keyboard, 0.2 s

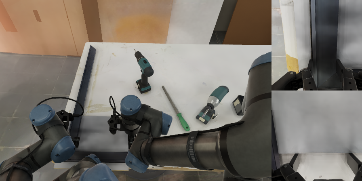R -16 865 353, 0 100 -1, 3 1 100, 87. L -308 840 298, 1 100 0, 100 -1 -1, 45. Camera 867, 0 80 60, 100 0 0

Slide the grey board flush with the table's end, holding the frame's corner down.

R> a10 L> a11 x40
